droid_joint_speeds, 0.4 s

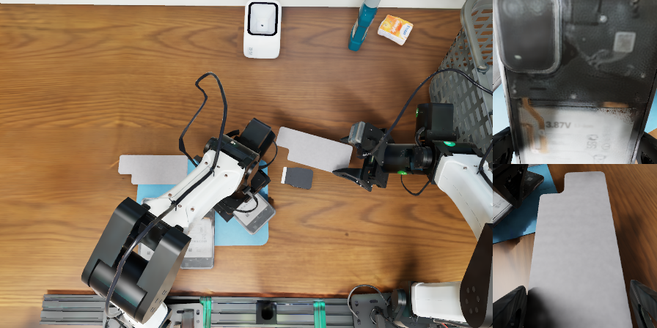R joints -7 90 47 -30 -54 -67, 304 -150 115, 27 78 -57, 94 -34 -1, 68. L joints -35 104 64 -51 3 -77, 247 66 46, -4 -4 -100, 66 -75 0, 76. Camera 41 60 919, 31 -1 -95, -5 -100 0

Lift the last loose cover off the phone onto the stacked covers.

[-0.01, 0.00, 0.00, -0.01, -0.02, -0.01, 0.42, -0.14, -0.11, -0.14, -0.03, -0.03, 0.53, 0.37]
